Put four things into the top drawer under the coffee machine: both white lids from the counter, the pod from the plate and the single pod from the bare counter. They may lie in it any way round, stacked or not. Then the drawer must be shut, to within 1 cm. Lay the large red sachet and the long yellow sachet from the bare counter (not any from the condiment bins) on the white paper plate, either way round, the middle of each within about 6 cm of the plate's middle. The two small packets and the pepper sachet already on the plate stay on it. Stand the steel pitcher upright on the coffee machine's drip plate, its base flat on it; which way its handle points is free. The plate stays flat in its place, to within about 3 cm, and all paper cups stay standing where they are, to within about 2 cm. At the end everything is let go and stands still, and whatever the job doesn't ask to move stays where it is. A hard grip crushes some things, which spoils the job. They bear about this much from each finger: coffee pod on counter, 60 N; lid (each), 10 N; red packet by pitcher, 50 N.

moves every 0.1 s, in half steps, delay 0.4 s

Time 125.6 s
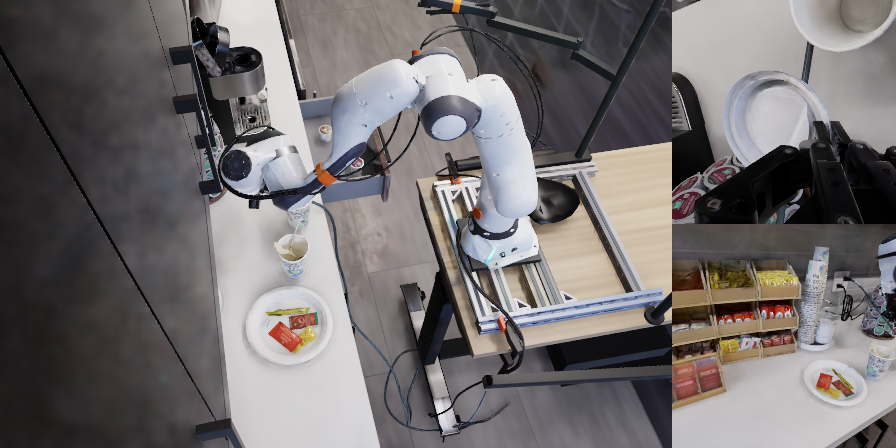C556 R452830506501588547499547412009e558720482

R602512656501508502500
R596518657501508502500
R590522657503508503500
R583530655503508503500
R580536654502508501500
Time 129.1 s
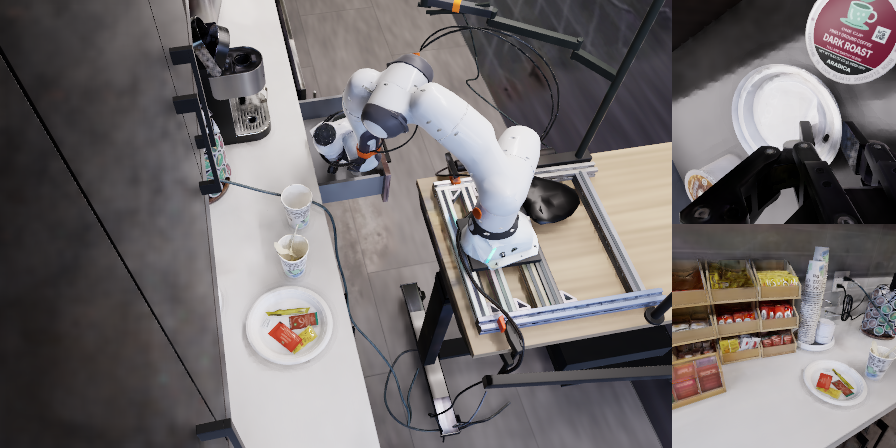C556 R501911592510589545479546414028e537760518

R504498501
hold
hold
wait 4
R497478488
R493458477
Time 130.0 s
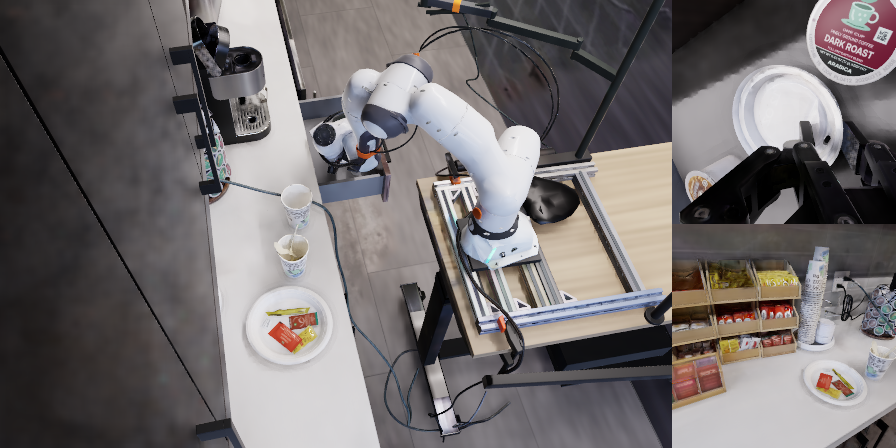C556 R502910592511588546479547414028e537759517

R490418457
R490382438
R494346421498500501500
R499322411496498501500
R505308411492498502500
R513304415490496503500
R524302439485492504500
R532304461481490508500
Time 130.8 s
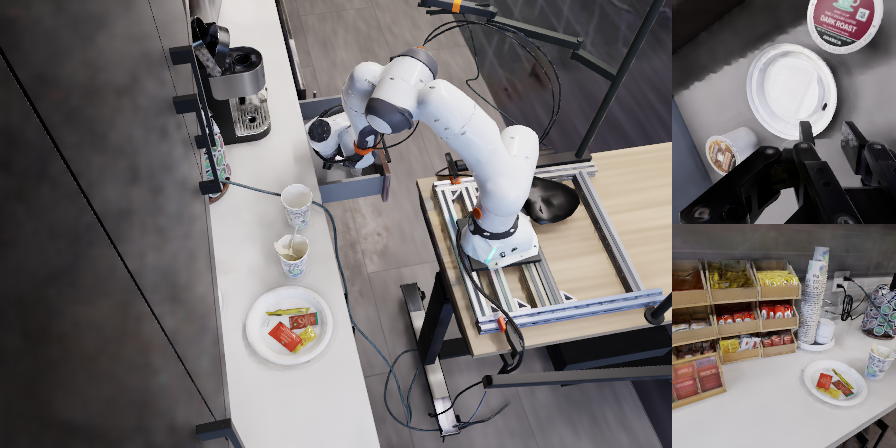C556 R496891585509587548479548415028e544744511

R548330515477486513500
R560354564473482520500
R579398592472476525500
R566438577478478525500
R560462570481478528500
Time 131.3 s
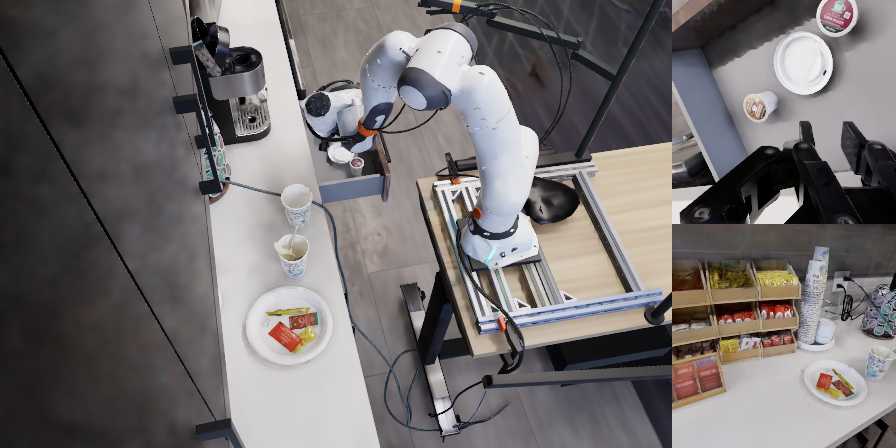C556 R495860580504590543480543412028e559724507

R543478546486480525500
R543482540485478527500
R550478537490478530500
R567478545489476532500
R574474547492478531500
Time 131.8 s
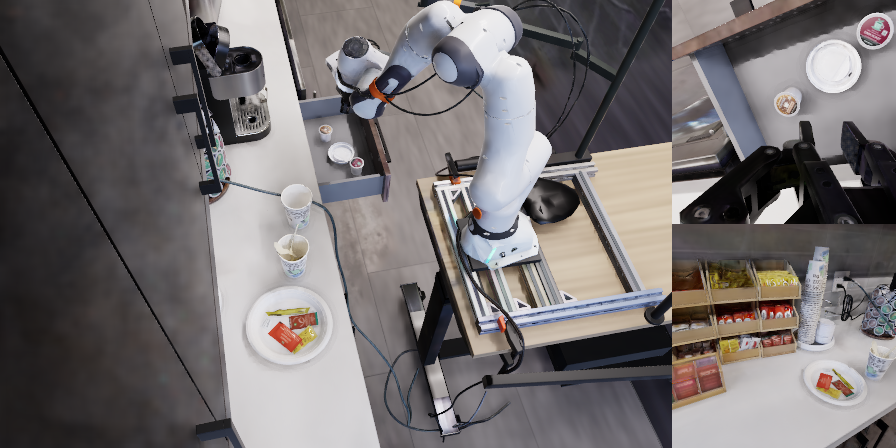C556 R509847597488596527486525404028e579715513

R591480548493478533500
R582484539494480531500
R600492537488474537500
R577494528492480531500
R592508538489476541500
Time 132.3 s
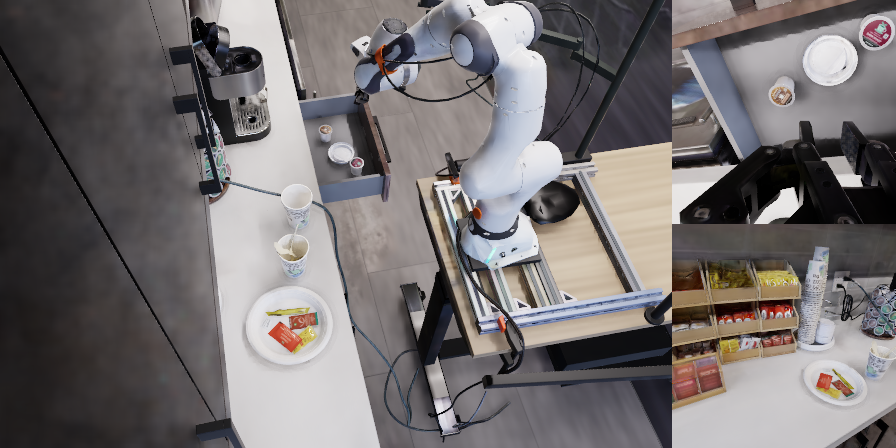C556 R519845604469594515494514401028e589714519

R605520546485472548500
R600552550484470553500
R594582558484474553500
R552612551490482545500
R514634542494488535500
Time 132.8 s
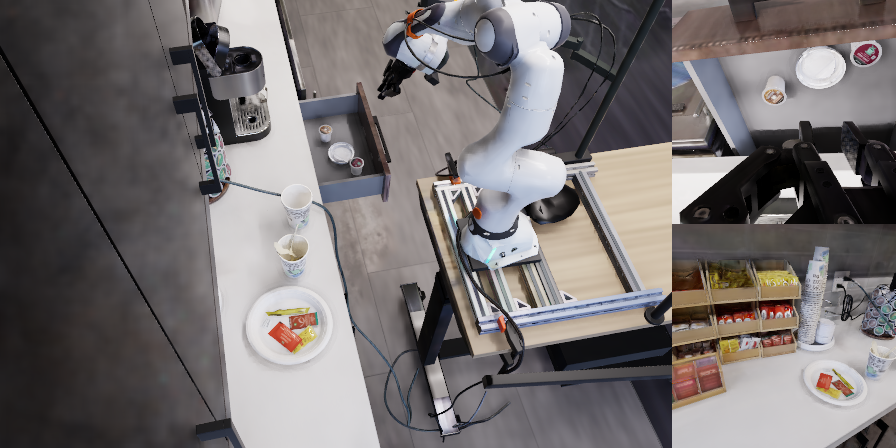C556 R541846607448586497510502400028e607718526

R482640530498492521500
R463638523502494514500
R461634524504498507500
R466634525507500502500
R467632524508502500500
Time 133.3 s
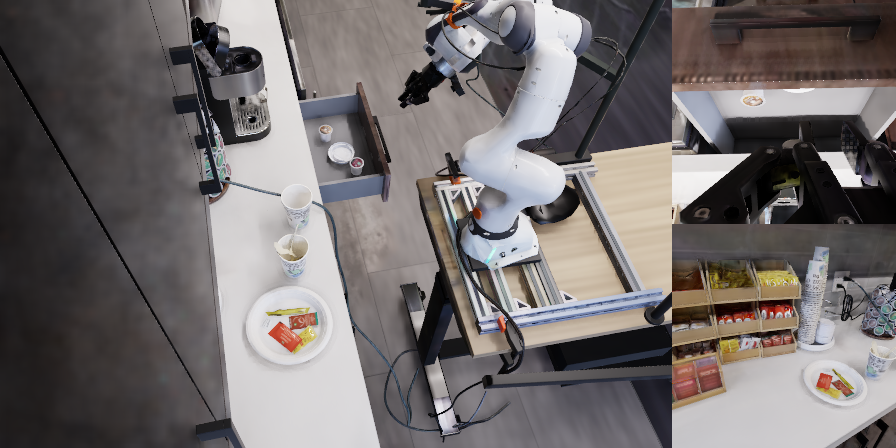C556 R551866610432571483520496402028e621733542

R467630522508502498500
R459598518508504498500
R453568516508504498500
R454540515508504498500
R457520517508504498500
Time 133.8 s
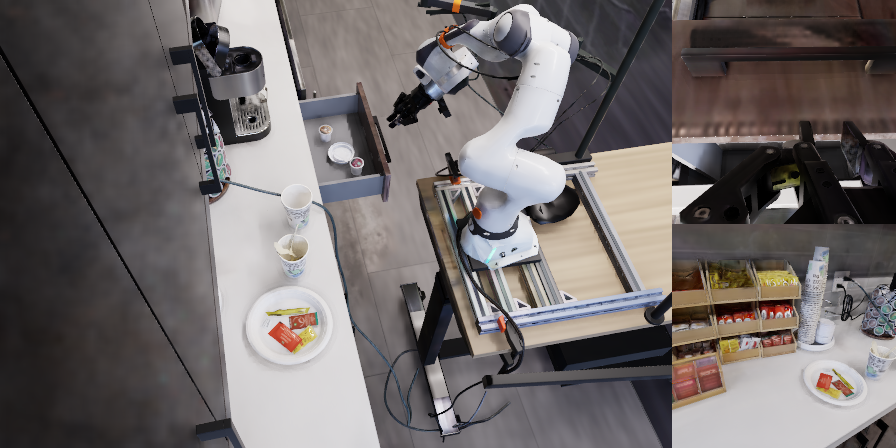C556 R543885609430569482522496403028e622748553

R461512516508504498500
R462508513506506498500
R455510509506506498500
R448510507504508499500
R426510503504508499500
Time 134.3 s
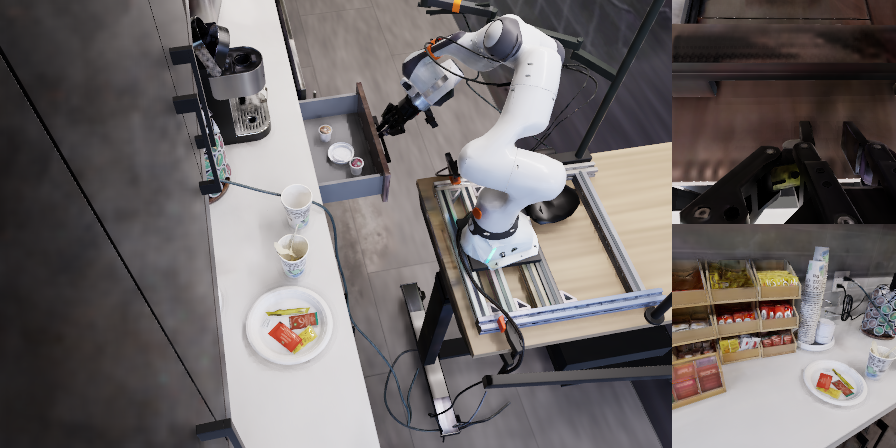C556 R535892608431570481523497403028e618756557

R406510498502508499500
R377510492502508499500
R352510487502510499500
R339510482502510499500
R332510482502510499500
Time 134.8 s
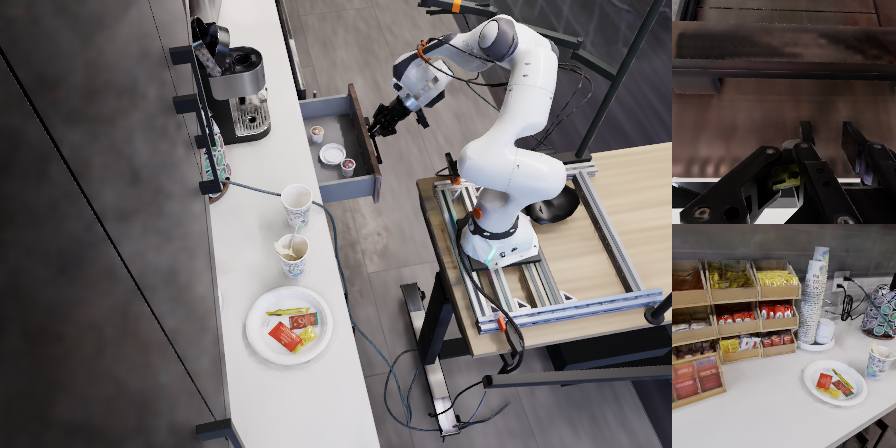C556 R525892606431570482524499403028e613758558

R337510483500508500500
R344510485500508500500
R371512492501510502500
R396514499502510501500
R425516507502510499500e444532495
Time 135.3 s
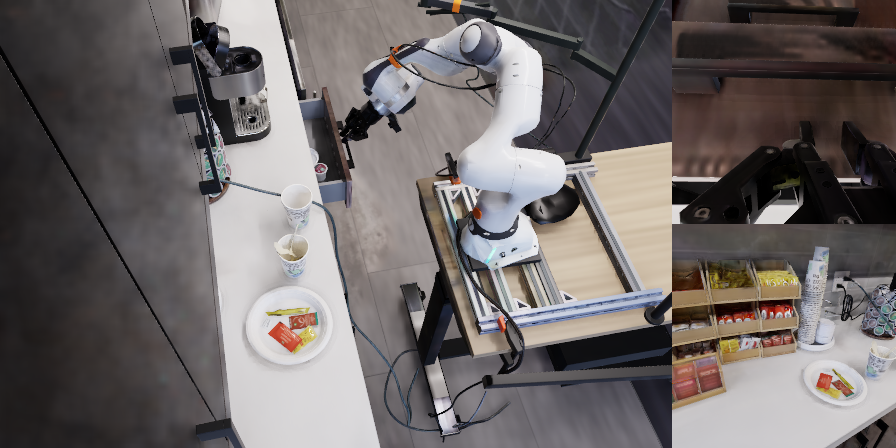C556 R498892600432571482524499403028e601762559

R450518513502512499500e455526494
R463518517501512498500
R468520518501512498500
R472520517501510498500
R471520515503510497500
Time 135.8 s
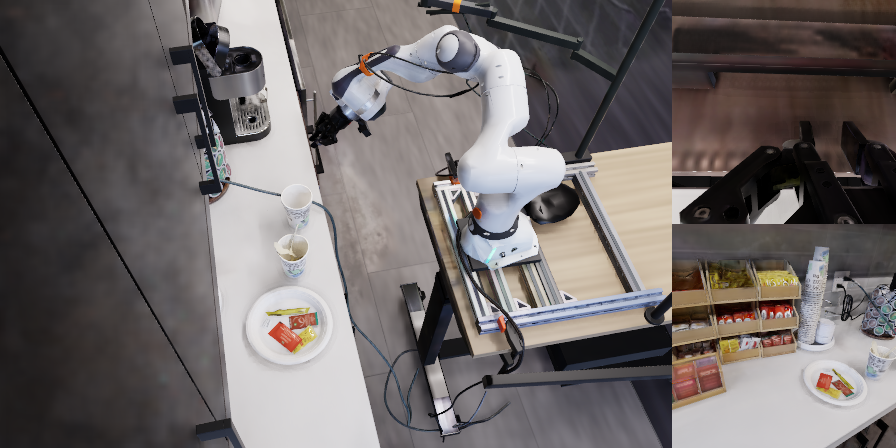C556 R475891595431570481525499403028e587767559

R479518514501510498500
R479516512501508498500
R481514512502508499500
R480514510502508499500
R479512508502508499500
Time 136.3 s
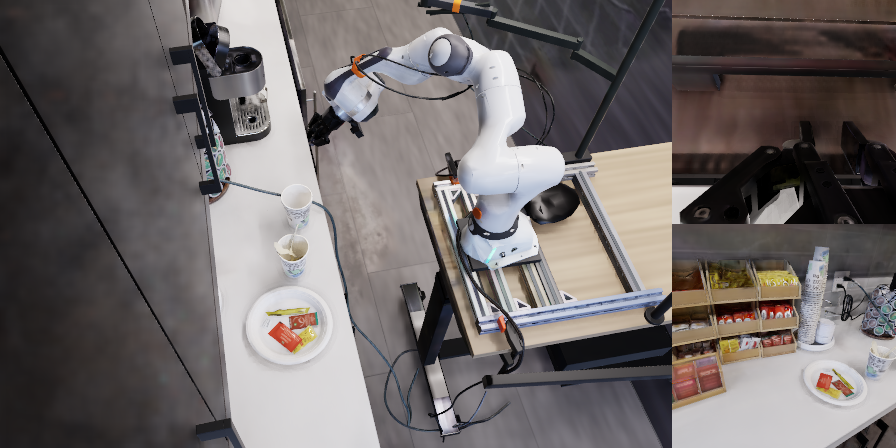C556 R472892595431570482524499403028e583768558

R479512508502508499500
R479512508502508499500
R479512508502508499500
R500508513502508499500
R522502517502508499500
R555482524502508499540
R589464533502508499540
R609448531502506499540
R617436524501504498540
R603438510499502498538
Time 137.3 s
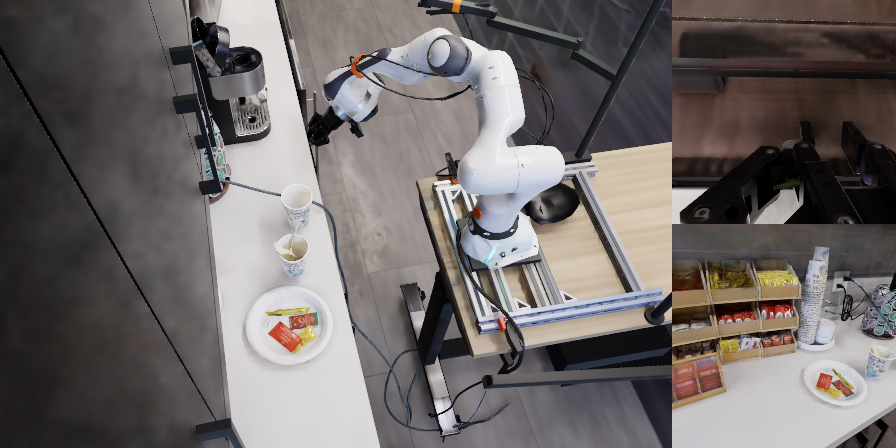C556 R473891597431570483523499403036e586766558

R587444500501500496528
R568456491501500496519
R555466488501500496510
R540478488
R533488490
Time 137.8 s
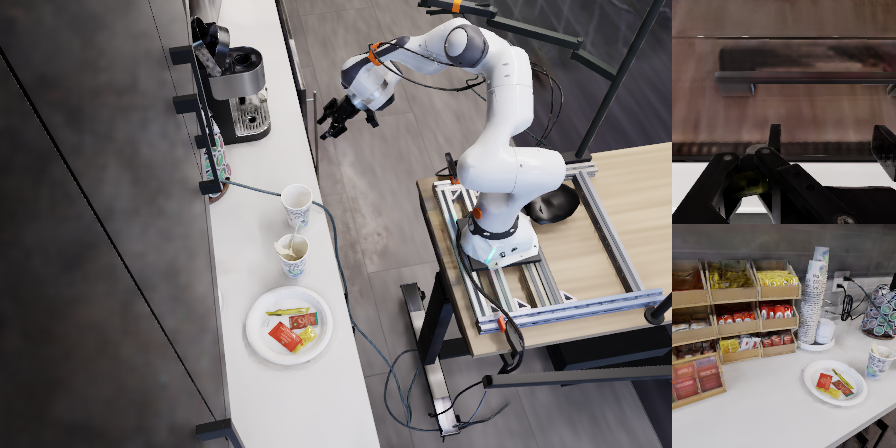C556 R488882603430569485520499402083e594759558

R527494492
R524496495
R522496498
R523494500
R521494500
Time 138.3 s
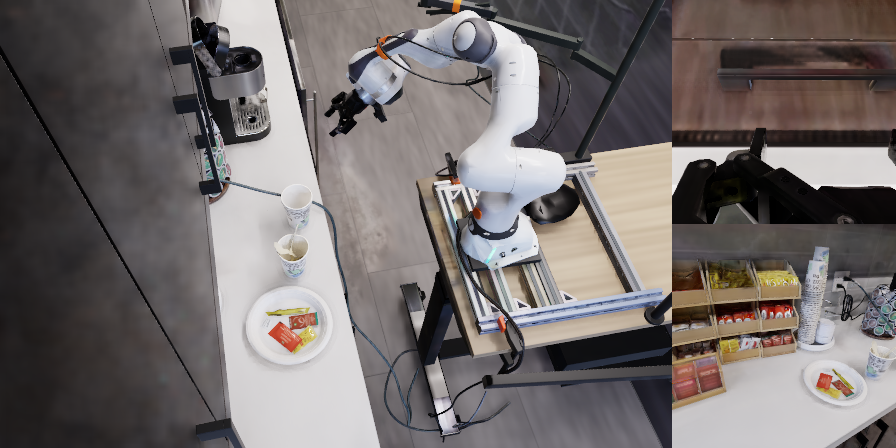C556 R491879602431570484521499402088e597754557

R516496499
R510498499
hold
hold
R499504502
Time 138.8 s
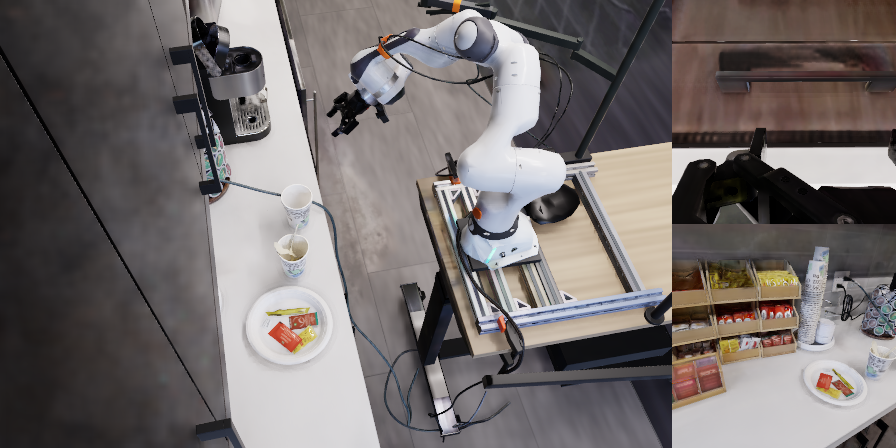C556 R494878602430570485520499402088e598753556

R497504503
R497504503
R497504503
R497504503
R495504504
R495502504
R495500506
R498500507
R498500507
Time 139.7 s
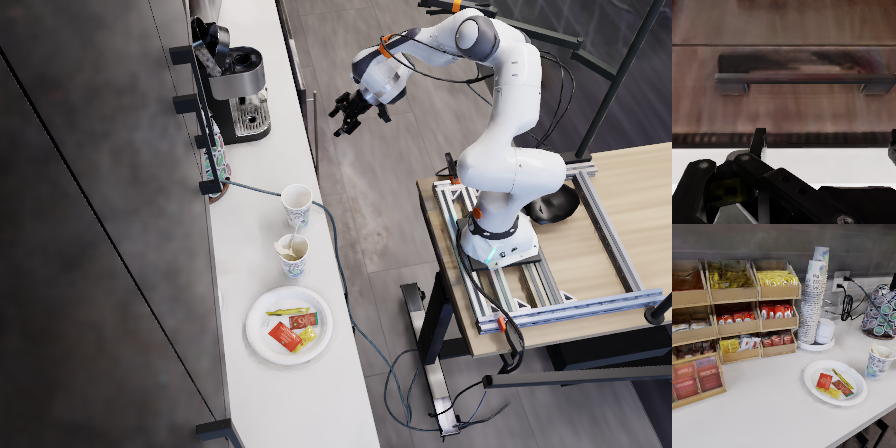C556 R494879601431571485520499402088e598752556

R499502504
hold
hold
hold
hold
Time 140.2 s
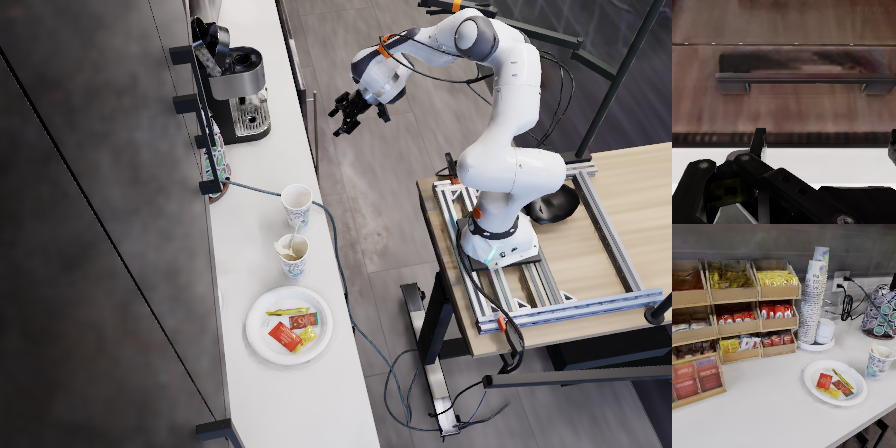C556 R494878602431571485520499402088e598752556

hold
hold
hold
hold
hold
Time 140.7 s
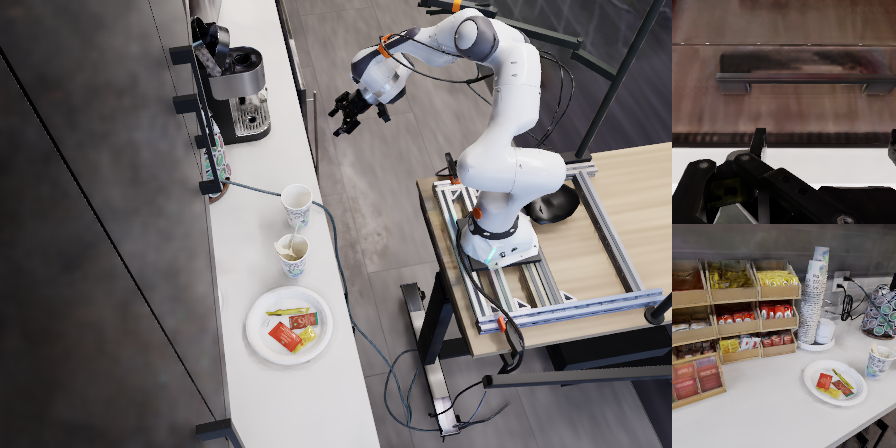C556 R494878602431571485521499402088e598752556

hold
hold
hold
hold
hold
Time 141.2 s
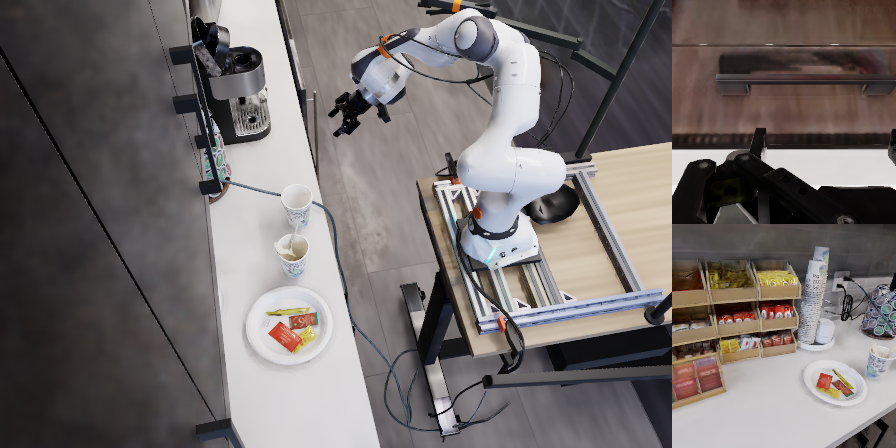C556 R494879601431571485520499402088e598752556

done
